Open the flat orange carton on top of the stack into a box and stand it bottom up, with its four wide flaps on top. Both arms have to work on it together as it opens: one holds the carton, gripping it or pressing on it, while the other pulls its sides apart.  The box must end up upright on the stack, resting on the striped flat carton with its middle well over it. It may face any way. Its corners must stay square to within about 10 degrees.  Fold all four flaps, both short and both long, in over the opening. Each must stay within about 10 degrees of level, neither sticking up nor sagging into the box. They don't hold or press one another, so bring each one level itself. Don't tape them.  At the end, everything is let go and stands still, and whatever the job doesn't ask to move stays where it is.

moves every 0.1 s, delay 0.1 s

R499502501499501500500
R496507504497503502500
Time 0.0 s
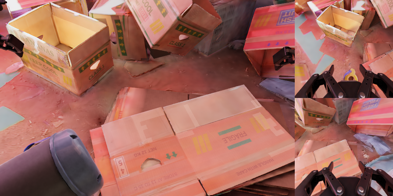C544 R607615401501588547600501496088 L388616420505588547600500490088

R492515509494506503500
R486526515490510505500
R480536520487515507500
R475548524483520508500
R470558526480524508500
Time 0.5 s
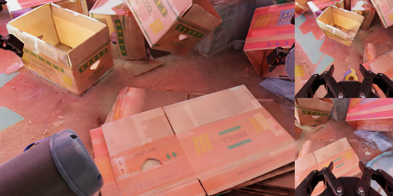C544 R605621404501591541599505488088 L388616420505588547600500490088

R466567526477528507500
R463575524474532506500
R461581522473535503500
R461586518472538501500
R461588513472539498500
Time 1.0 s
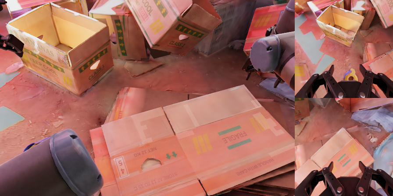C544 R593644413502599514589504454088 L388616420505588547600500490088

R462589508472540495500
R464588503473540492500
R467585498474538489500
R470581494476536487500
R474574491479533486500
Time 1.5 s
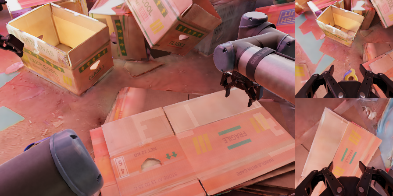C544 R583670414508598483563482424088 L388616420505588547600500490088

R478566490482530485500
R482557489485525486500
R486546490488520488500
R490533492491515491500
R493521495494509494500
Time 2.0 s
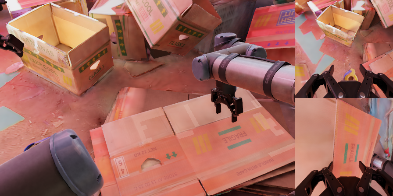C544 R577687412514593465538462416088 L388616420505588547600500490088

R496512497497505497500
R498506499498503498500
R499503500
hold
hold
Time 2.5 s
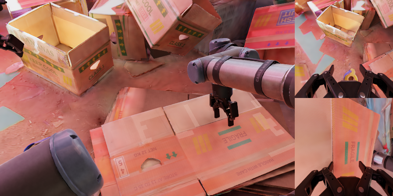C544 R576691411515591460532458415088 L388616420505588547600500490088

hold
hold
hold
hold
R500500500500500500460
R500501501500500500460
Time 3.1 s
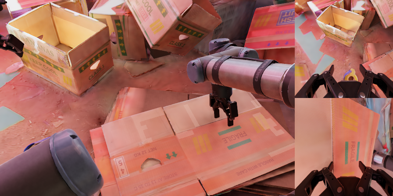C544 R576691411515590460531457415088 L388616420505588547600500490088

R500502501500500500460
R500503502
R501503502501500500465
R501503503501500500481
R501503502
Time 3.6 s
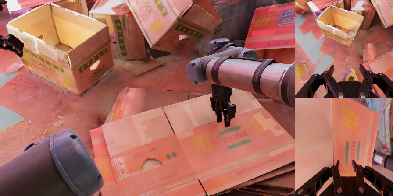C544 R576692411515590460531457415048 L388616420505588547600500490088

R502504502
R502504502
R502504502
R502504502
R502504502
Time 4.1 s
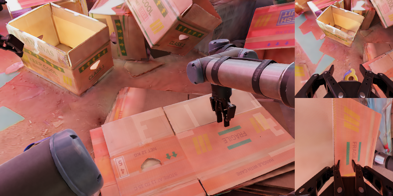C544 R576693412515591461531458415044 L388616420505588547600500490088

R502504502
R502504502
R501504501
R501504501
R501504500
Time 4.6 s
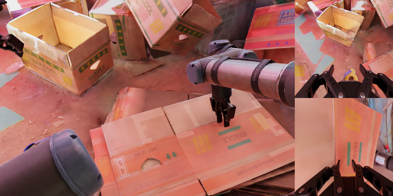C544 R576694412515591461531458415044 L388616420505588547600500490088

R501504500
R501505500
R501505500
R501505500
R501505500
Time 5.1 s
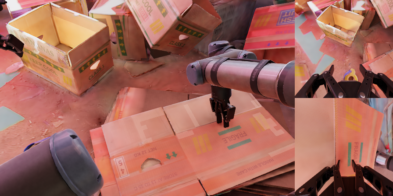C544 R576695412515591461531458415044 L388616420505588547600500490088

R501505500
R501505499
R501505499
R501505499
R501504500
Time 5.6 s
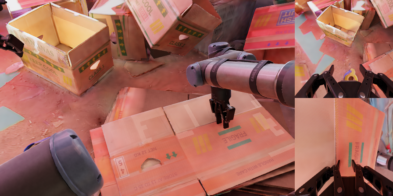C544 R576696412515591461531458415044 L388616420505588547600500490087

R501505500
R500500500
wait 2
R500498499
R501497499
R501496499
R501495499
R500496500
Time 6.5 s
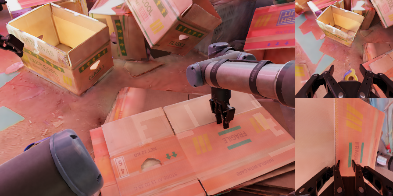C544 R576696412515591460531458415044 L388616420505588547600500490087

R500497500
R500498501
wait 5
R495487516
R489475533
R483463549
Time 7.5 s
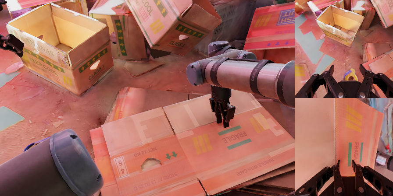C544 R576693414515591461531458415044 L388616420505588547600500490087

R478456560
R480465555
R483477546
R486488536
R489496529
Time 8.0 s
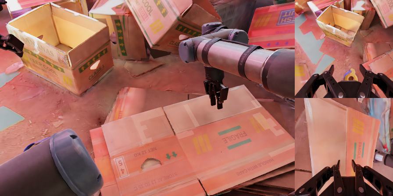C544 R570683430515591461531458415044 L388616420505588547600500490087

R490501526
R491503524
R492504520
R493506519
R493507519
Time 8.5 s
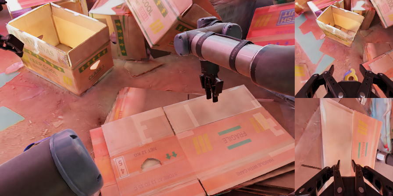C544 R568683437515591461531458415044 L388616420505588547600500490087

R493509520
R492510520
R492511521
R492511520
R493513519
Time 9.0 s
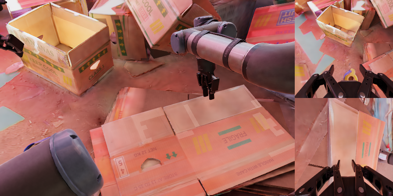C544 R565685443515591461531458415044 L388616420505588547600500490087

R494513517
R495514515
R495513513
R495513512
R496512511
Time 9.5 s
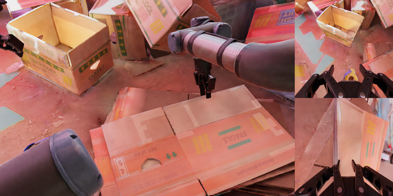C544 R564688448515591461531458415044 L388616420505588547600500490087

R497511509
R497511507
R498510506
R498510505
R499510504
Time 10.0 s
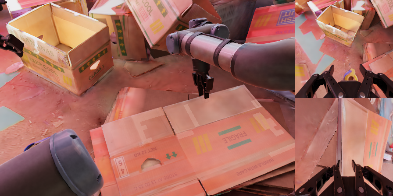C544 R563691450515591461531458415044 L388616420505588547600500490087

R499510503
R499509503
R499509503
R499508502
R500507502
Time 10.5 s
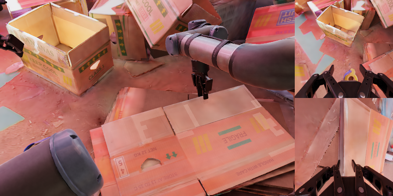C544 R562693451515591461531458415044 L388616420505588547600500490087

R500506502
R500506501
R500506501
R500506500
R500507500
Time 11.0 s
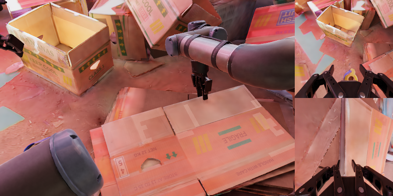C544 R562694452515591461531458415044 L388616420505588547600500490087

R500507500
R500507500
R500507500
R500507499
R501507499
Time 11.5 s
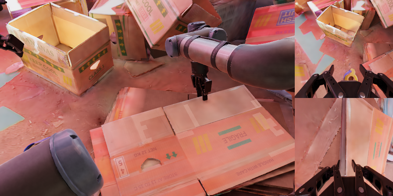C544 R562695452515591461531458415044 L388616420505588547600500490087

R501506499
R500505499
R500504499
R500504500
R500503500
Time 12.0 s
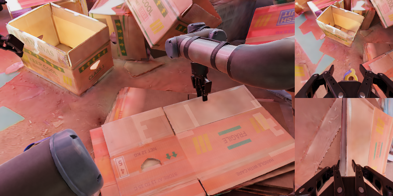C544 R562697452515591461531458415044 L388616420505588547600500490087

R500502500
hold
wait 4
R501501497
R503503493
R504504490
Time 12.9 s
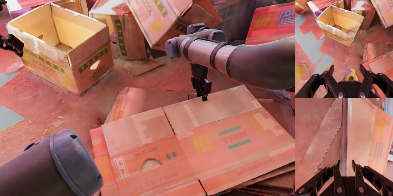C544 R562698451515591460531458415044 L388616420505588547600500490087

R505504488
R505502486
R506501483
R506498485
R505495487
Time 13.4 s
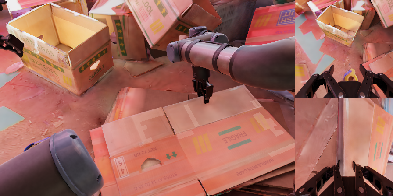C544 R564699447515591460531457415044 L388616420505588547600500490087

R504491489
R503488490
R502486492
R502485492
R501490496
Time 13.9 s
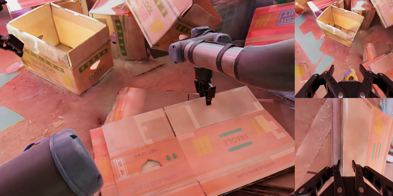C544 R565697444515591460531458415044 L388616420505588547600500490087

R500496499
R500500498
R500503497
R501500494
R502497492
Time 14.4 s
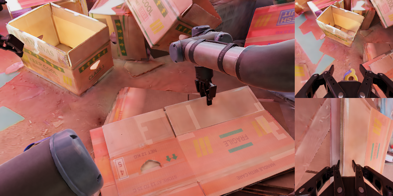C544 R565696443515591460531458415044 L388616420505588547600500490087

R503483489
R504470487
R506459482
R508451477
R510449471
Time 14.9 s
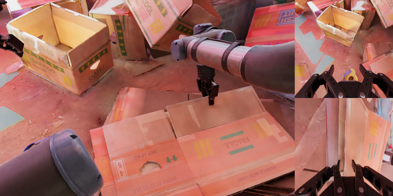C544 R567690440515591460531458415044 L388616420505588547600500490087

R512449466
R515453460
R517456456
R514474464499501500491
R511490473497503500491
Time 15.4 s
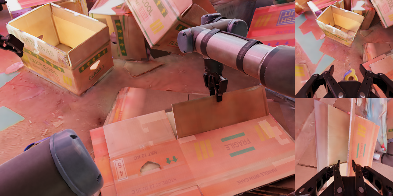C544 R570676430515591460531458415044 L388616420505588547600500490087

R508505483496504499491
R506514490495505499490
R504513494496504499461
R503511496497503499465
R502506498498502499465
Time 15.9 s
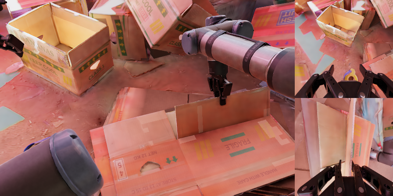C544 R573676425514589457528455415035 L388616420505588547600500490087

R501503499499501499466
R501501499499501500475
R500501499500500500491
R500500500
hold
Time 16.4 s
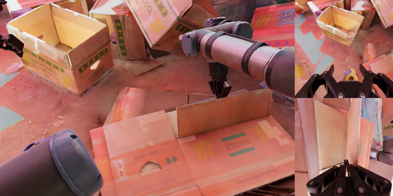C544 R573677424514588455526453415004 L388616420505588547600500490087

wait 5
R495491499500501500496
R489482499500503500496
R484475497500504500496
R480469497500505500496
R479467496500505500496
R478467495500505500496
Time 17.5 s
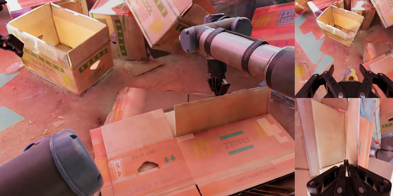C544 R569672424512588454523453415004 L388616420505588547600500490087

R483474496501504500496
R488482497
R493489499
R496493500
R497496500
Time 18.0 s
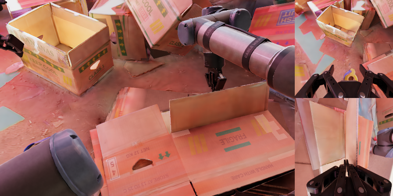C544 R566666423511588454520453414004 L388616420505588547600500490087

R498497500
R499497500
hold
hold
hold
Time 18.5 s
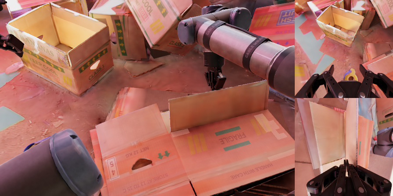C544 R565666423511589455520453414004 L388616420505588547600500490087

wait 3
L503502503499502500500
L512509509497507499500
L526520520494515497500
L545534531491525495500
L567549539487535494500
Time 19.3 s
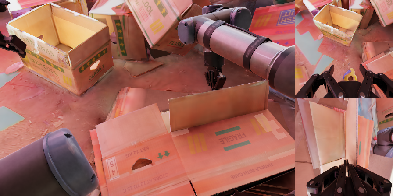C544 R565665423511589455520454414004 L391618422508589545599499485087

L591565543483544493500
L615580540480551493500
L595566529484541495500
L610575519483545495500
L623584507482547495500
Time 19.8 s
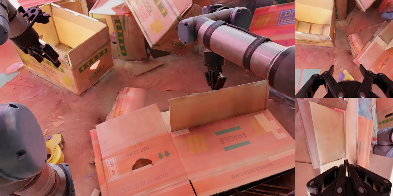C544 R565665423511589455520454414004 L417637433529593521583487447087

L600568501485538497500
L613578489484541497500
L583557488488530498500
L594567477486534498500
L600573466485536499500
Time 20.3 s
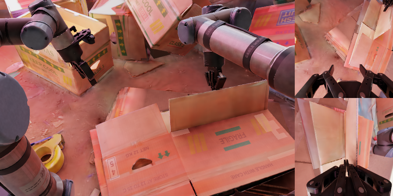C544 R565665423511589455520453414004 L451660432535593490552472420087

L580559470488529499500
L580561463488529499500
L570555462490526500500
L557546467492521500500
L540532475494515500500
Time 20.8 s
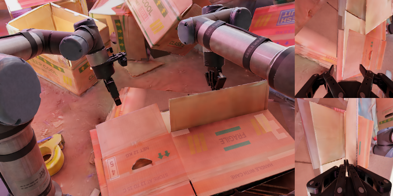C544 R565665423511589455520453414004 L473677423529591470528462412087

L524520485496509500500
L513510492498505500500
L506505496
L503502498
L502501499
